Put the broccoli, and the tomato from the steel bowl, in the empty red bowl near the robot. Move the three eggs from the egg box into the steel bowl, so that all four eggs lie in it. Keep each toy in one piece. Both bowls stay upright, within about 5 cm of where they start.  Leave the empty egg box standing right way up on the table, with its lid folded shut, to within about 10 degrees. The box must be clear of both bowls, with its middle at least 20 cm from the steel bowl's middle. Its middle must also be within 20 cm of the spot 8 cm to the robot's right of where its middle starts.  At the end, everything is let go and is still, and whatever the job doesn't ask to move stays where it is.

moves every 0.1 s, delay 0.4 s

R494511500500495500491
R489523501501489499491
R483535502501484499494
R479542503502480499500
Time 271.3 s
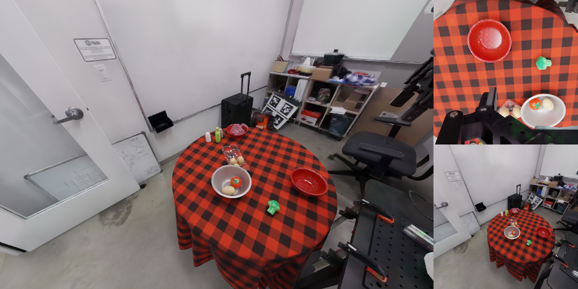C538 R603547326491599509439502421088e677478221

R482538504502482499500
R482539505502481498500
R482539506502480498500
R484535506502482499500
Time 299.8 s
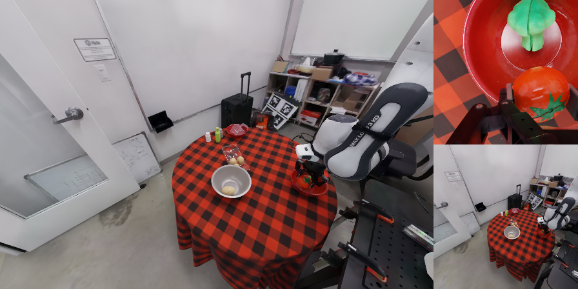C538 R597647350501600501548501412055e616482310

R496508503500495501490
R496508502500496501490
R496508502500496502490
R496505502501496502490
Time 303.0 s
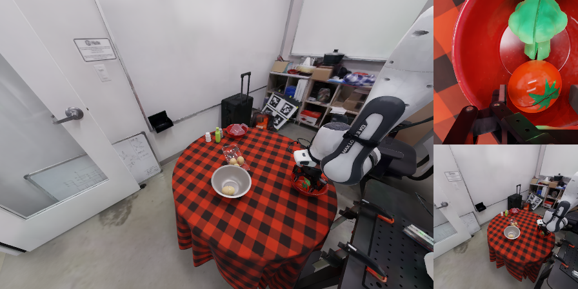C538 R598655350500600500552500414069e614488316

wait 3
R500488500500500500492
R500476500500500500492
R496457503500500500495
R491443506
R480449513
R470461518
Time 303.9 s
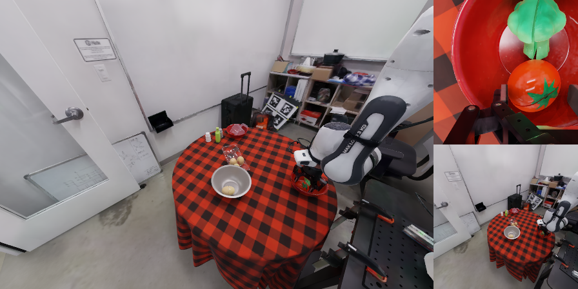C538 R598654350500600500552500414063e615487315

R465476520500503500500
R460492524500504500500
R456502526500504500500
R454508528500504500500
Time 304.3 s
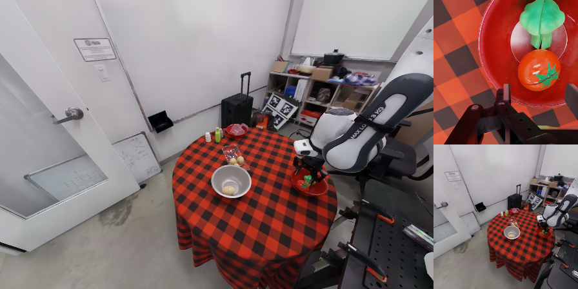C538 R594639354500600501553500415061e618478307

R453512529499504500500
R452515531499505500500
R452517531499505500500
R451517531499505501500
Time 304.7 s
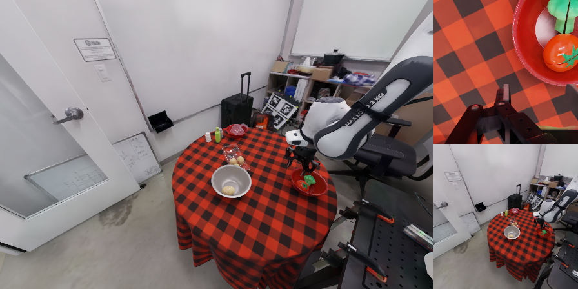C538 R585634360500600502552502415061e618476304

R450518531499505501500
R450517530499505501500
R449517531499505501500
R448518530499505501500
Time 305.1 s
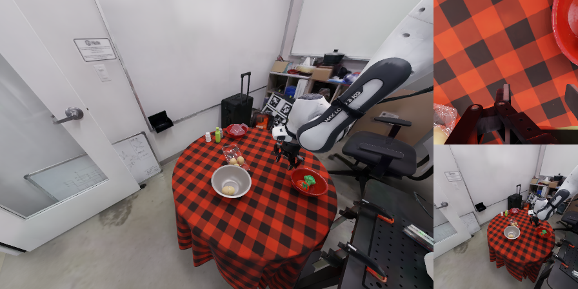C538 R574634368500600503551502414061e614480307

R448518530499505501500
R448519529498505500500
R448519529498505500500
R448519529499505501500
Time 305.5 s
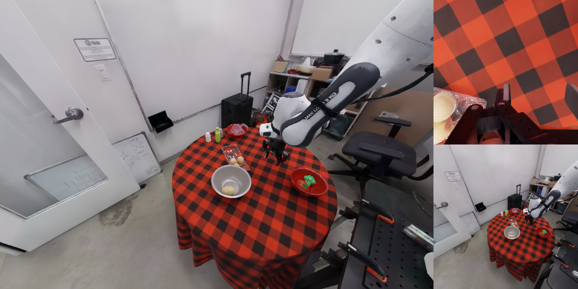C538 R562635377499600503550503414061e609486311

R449520528499505501500
R453520525499504501500
R458520522498504501500
R463519518498504501500
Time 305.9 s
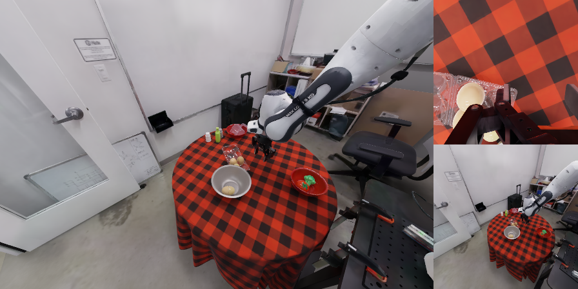C538 R550635385499600504549504413061e604492314

R468519513498504501500
R472518510498504501500
R475518507498504501500
R477517505498504501500
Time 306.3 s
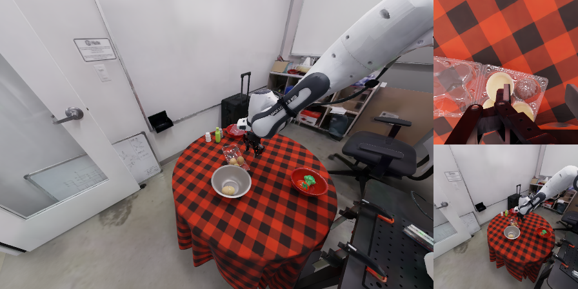C538 R540636393499600504548504412061e600500317

R478516503499503501500
R479516502499503501500
R480516501498503501500
R481516501498503501500
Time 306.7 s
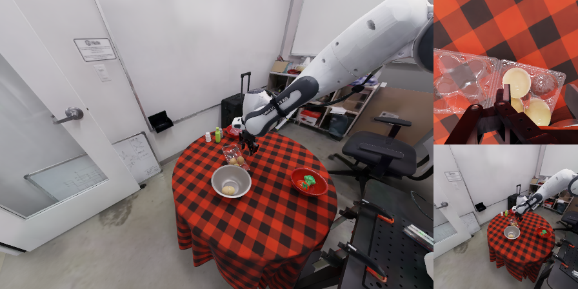C538 R535637397499600504547504412061e598504319

R484516500498503501500
R486516498498503501500
R487516496498503501500
R488515495498503501500
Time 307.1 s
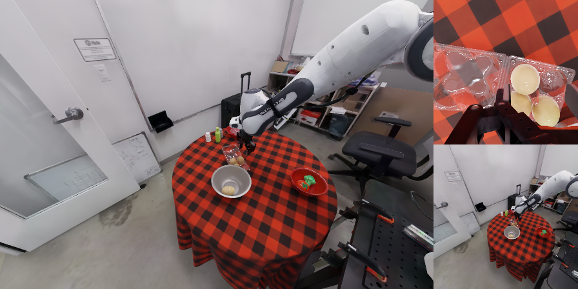C538 R532637399499600505547505412061e596507320

R490513496
R493509498
R497504500
hold
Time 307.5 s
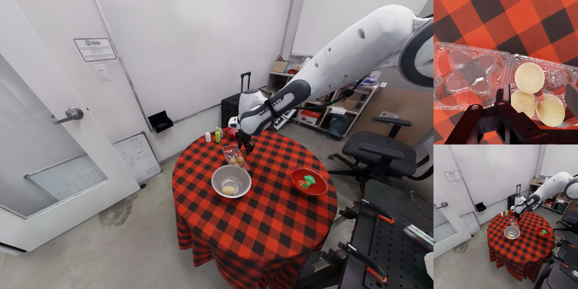C538 R531638399498600504546504411061e596509320

R502498501
R503497501
R503498500
R503498500
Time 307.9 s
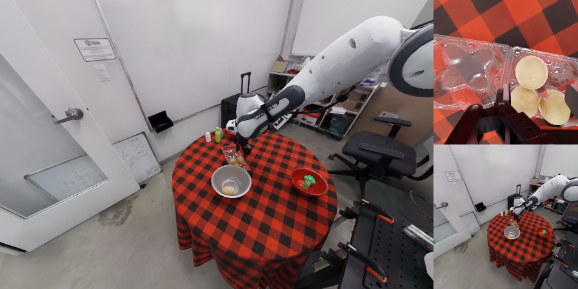C538 R528642398498600503544504410061e594512321

R503498499
R502498498
R502498498
R501498498
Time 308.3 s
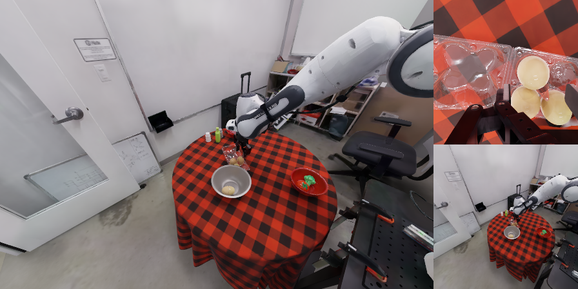C538 R528641399498600503544504410061e594512321

R501498498
R502506498
R502514498499500499500
R502522498
R501527500498500499500
R499528502
R497526504
R495521506500500500500
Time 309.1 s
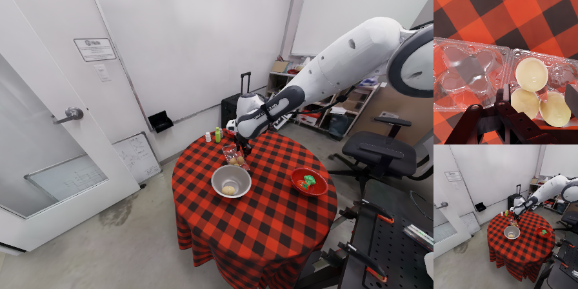C538 R529642398498600502544503410061e594513321

R495518507
R495517507
R495516507500500500500
R495517506
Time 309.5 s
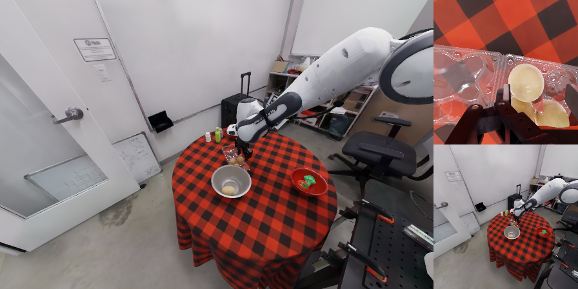C538 R530648397500600500544500410061e593516322

R495517506
R496514506
R496511506
R496509506
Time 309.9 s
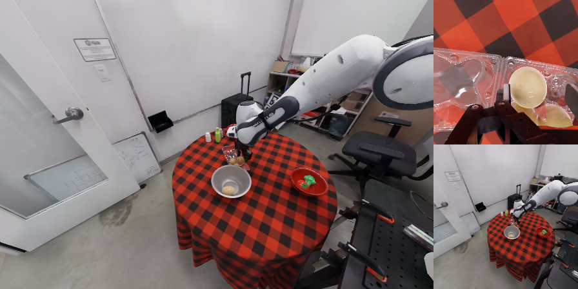C538 R530651397500600500544500410061e593519322

R496507506
R496507506
R496507505
R497507504
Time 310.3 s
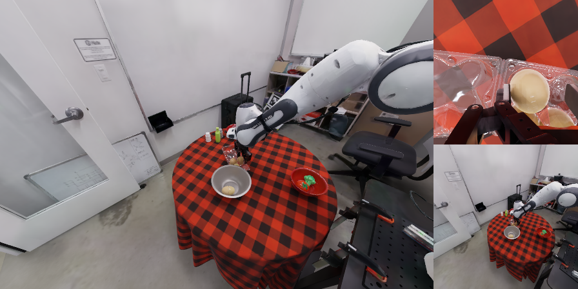C538 R530653397500600500544500410061e593521323

R498506503
R499503502
hold
hold
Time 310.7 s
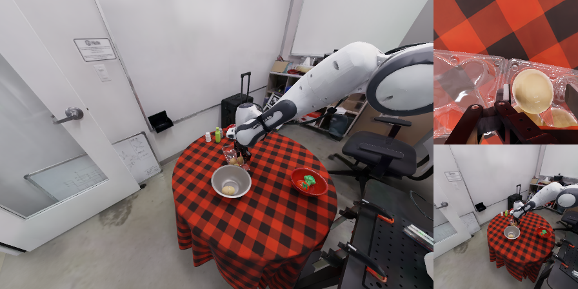C538 R529654398500600500544500410061e592522323

R500498500
R501498499
R501499499
R501499499
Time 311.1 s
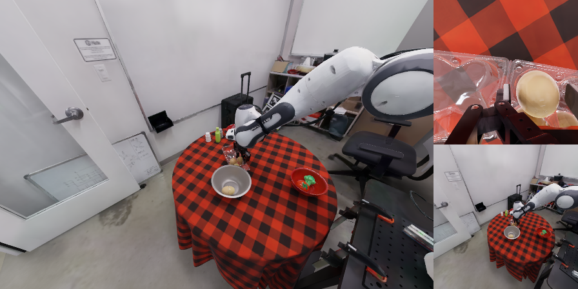C538 R529655399500600500544500410061e592524323

R501499499
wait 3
R501499499500499499460
R501499499500499499460
R501499499500499500460
R500499500500499500460
R500499500500499500460
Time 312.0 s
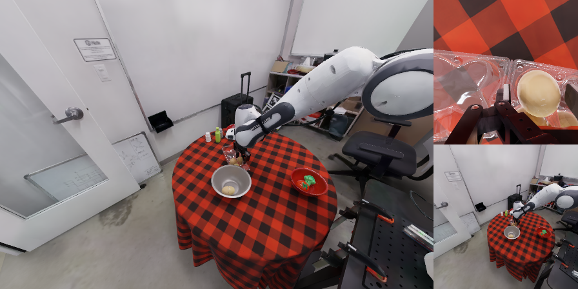C538 R529655399500600500544500410058e592524323

R500499500500499500460
R500499500500499500460
hold
hold
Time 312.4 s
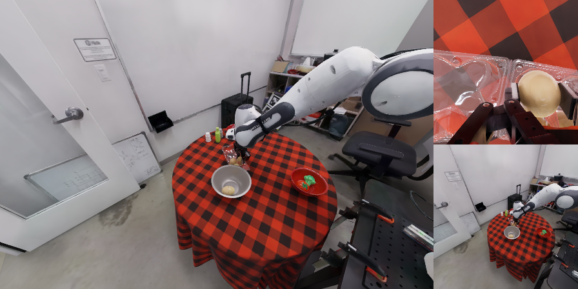C538 R529655399500600500544500410046e592524323

hold
hold
R506499505
R512499510
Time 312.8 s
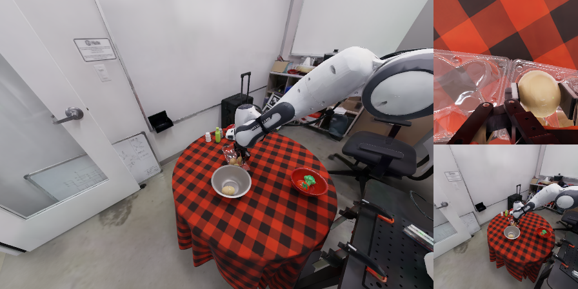C538 R529655399500600500544500410046e592524323

R518499514
R521500518
R521495518
R520491518
R513470512502501501490
R506451507503501502490
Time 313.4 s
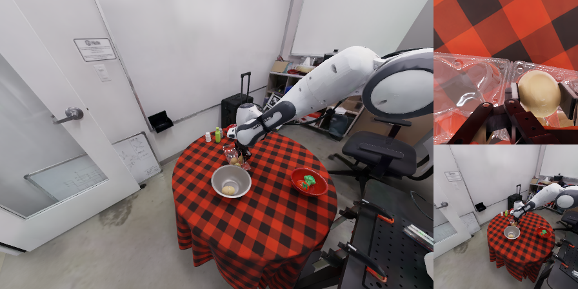C538 R532655402500600500545500411046e594523324

R498438492504502503490
R493431478504502504490
R488448462503503503490
R484467452502504503490
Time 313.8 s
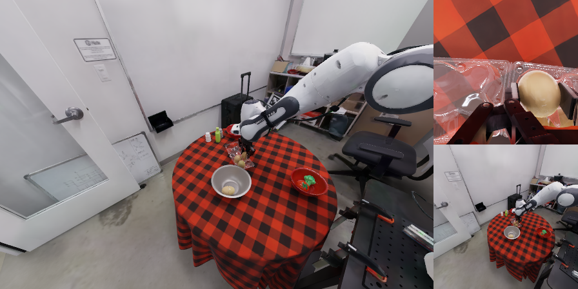C538 R537650407499600502544502410046e597519325

R481484447501505502490
R487496460501505502490
R486500463501505502490
R485501464502505502490
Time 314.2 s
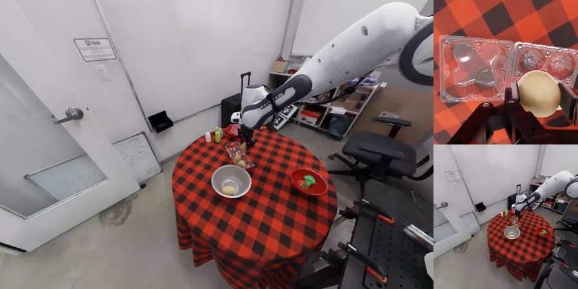C538 R533633404497600504544505411046e598508321

R482500461502505502490
R484499469502504502490
R483499467501504502490
R482499466501505502490
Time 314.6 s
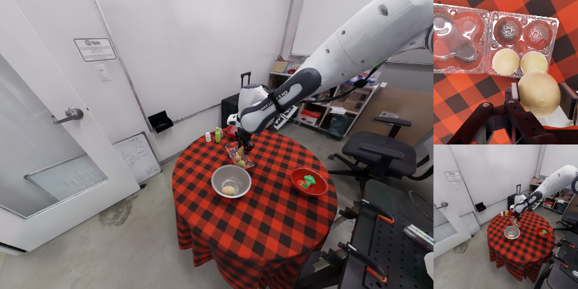C538 R527631390497600504543505410046e596500314

R480500462501505502490
R484500470502505502490
R484508471501505502490
R485517473501505501490
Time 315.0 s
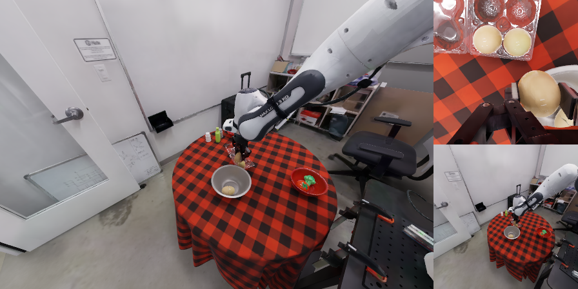C538 R522631380497600503542504409046e594498311

R485523474500505501490
R487533483500505500490
R490540492500504500490
R492542501500504500490
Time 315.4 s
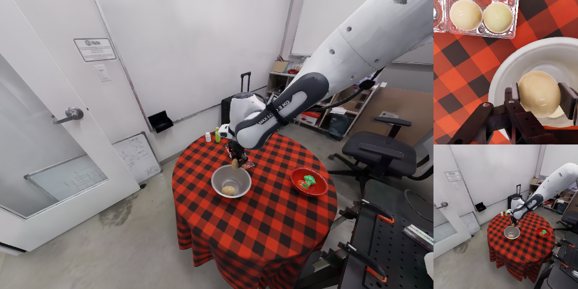C538 R517632369497600502540503409046e591497307

R492540507501504501490
R491533509501504501490
R490528510502504501490
R490523510502504501490
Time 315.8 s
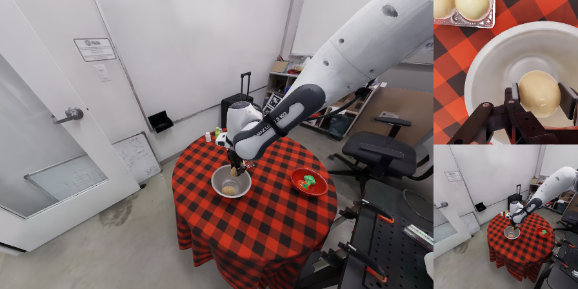C538 R516639363500600500540500408046e588499306

R491520510502503501490
R492518509502503501490
R492518509502503501490
R493518508502503501490
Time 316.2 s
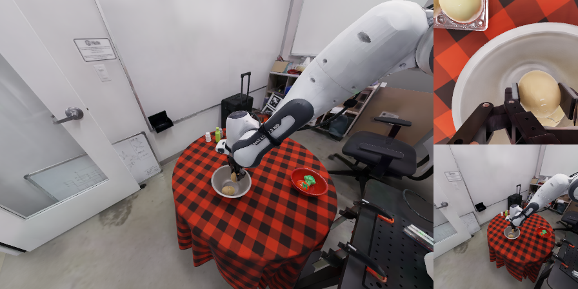C538 R516647362501600499539498408046e586505309

R493518508502503501490
R493515508502503501490
R493512508502503501490
R493510508502503501490
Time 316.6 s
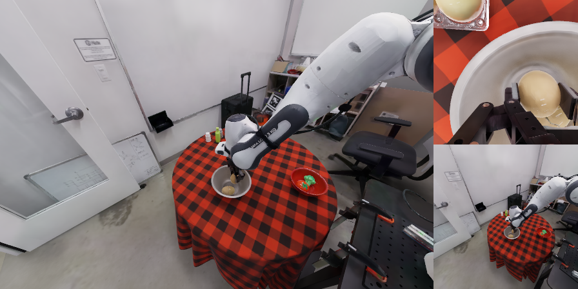C538 R516650363501600499539498408046e585508309

R494508507502503501490
R495508507502503501490
R495508506502503501490
R495507506502503501490
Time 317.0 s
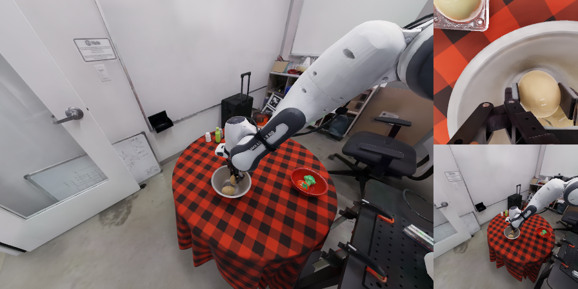C538 R515652363502600498539498408046e584510310

R496506504
R497504503
R498501501
hold
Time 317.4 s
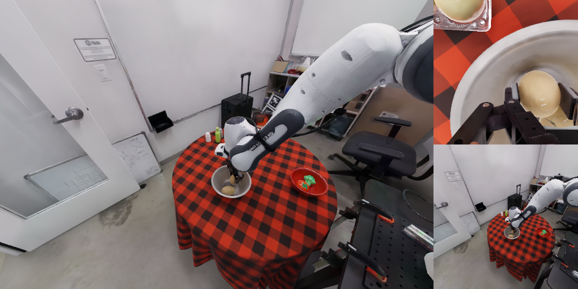C538 R515653364502600499537499407046e584511310

R500498500
R500498499
R501498499
R501498499
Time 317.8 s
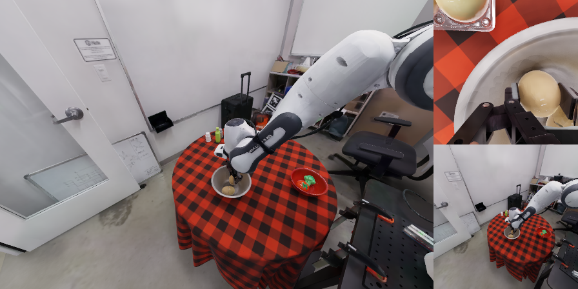C538 R514655365501600500536500407046e583512311

R501498499
R501498499
R501498499
R501498499
R501498499499500500516
R501498499499500500516
R501498499499500500516
R501499499499500500509
R502499499
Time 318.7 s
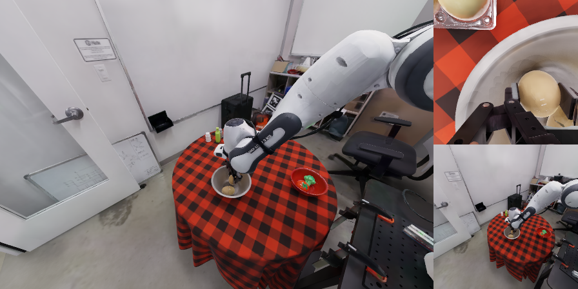C538 R514655365501600500536500407046e583512310

R502499499
R502500499
R502500498
R502500498
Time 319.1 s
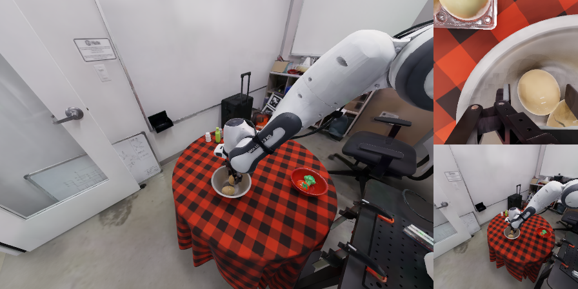C538 R514654365501600500536500407061e583512310

R501500498
R501500497
R501500497
R500499497
R500499498
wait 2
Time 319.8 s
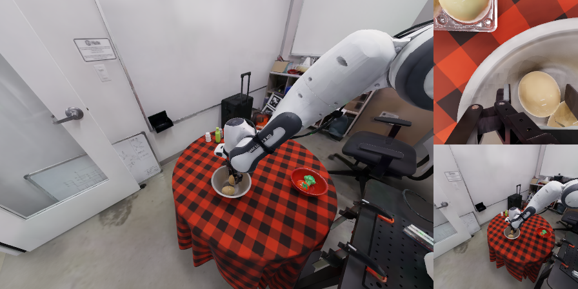C538 R514655365501600500536500407061e583512310

hold
hold
hold
R499488500
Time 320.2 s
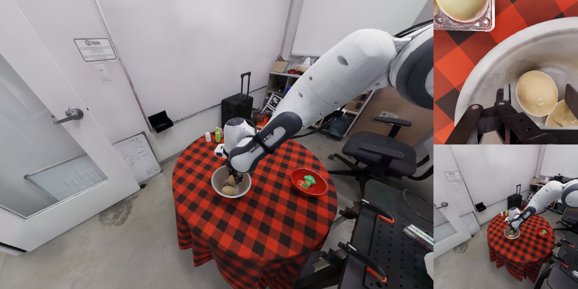C538 R514654365501600500536499407061e584511310

R499475500
R501460504
R504450508
R507458514500505501500
R510470518500511501500
R511485519500517501500
R510496521501523501500
R509502522501526500500
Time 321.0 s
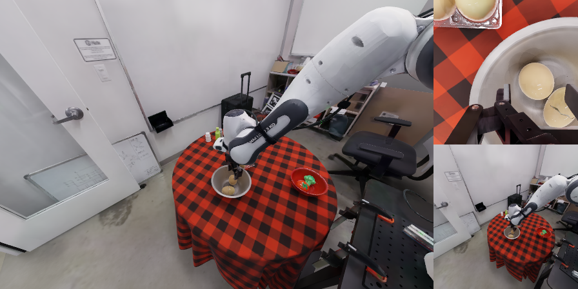C538 R514642367500600500535500406061e586506310

R507503523502528500500
R505504525502528501500
R504505528502529501500
R502506530503529501500
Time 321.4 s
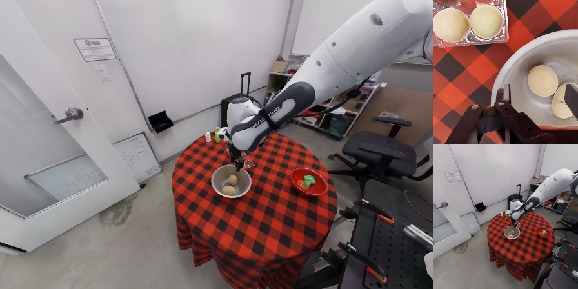C538 R517637373499600499519499402061e589502310

R501507531503529501500
R500510531503529501500
R499511532503529501500
R499512532503529501500
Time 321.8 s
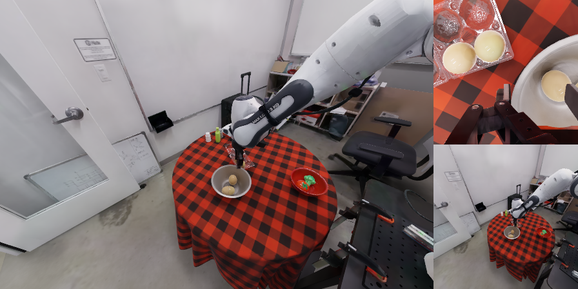C538 R521637377498600498495498400061e590502311

R499512533503529500500
R498512533504528500500
R498512532504528500500
R496511525503520500500
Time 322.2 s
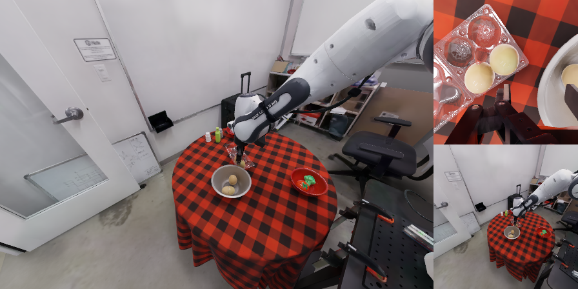C538 R524637384496600499465498406061e590504312

R496510523503519500500
R496510522503518500500
R496509522503518499500
R496509519503514499500
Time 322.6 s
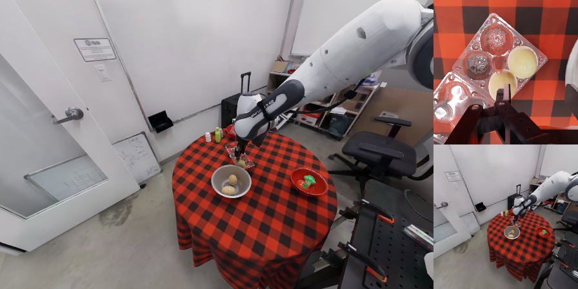C538 R526638391495600501445498416061e589506313

R495509517503512499500
R495509516503512499500
R496508516503513499500
R496508517503513499500
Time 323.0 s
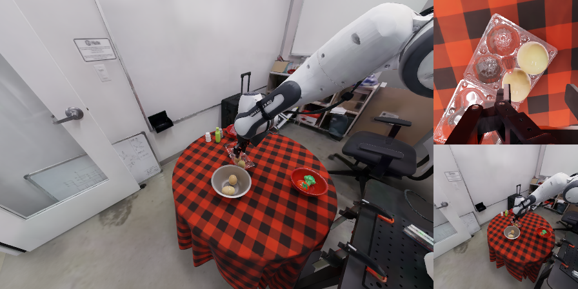C538 R527639395494600502431498427061e589508314

R496508517502512499500
R495508514502509498500
R495508511502506498500
R494508509502504498500
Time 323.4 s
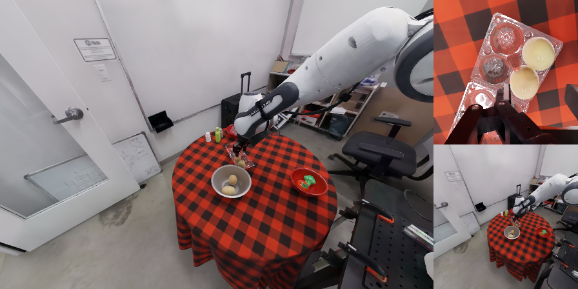C538 R527639397494600503425497434061e589509314

R494508508503503498500
R494508508503502498500
R494507508503502498500
R495507507502502499500
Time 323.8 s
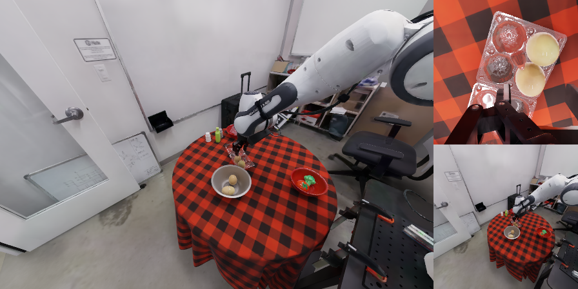C538 R528639399494600503421497439061e588510315

R496505505
R498503504
R500500503
R501498501
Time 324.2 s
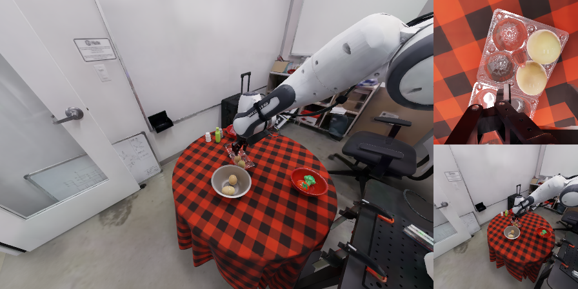C538 R527640400495600505420499440061e587512314

R501498499
R501498498
R501499497
R501499497
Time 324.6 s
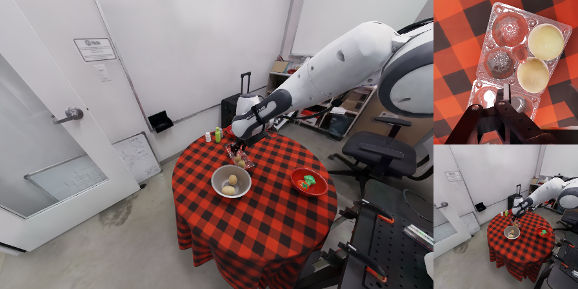C538 R526641402496600506419500441061e586514315

R501498498
R501498498
R501498498
R501498498
R499506499499500499500
R497514499497500498500
R495521501497500498500
R493526504
R493528506
R493527507
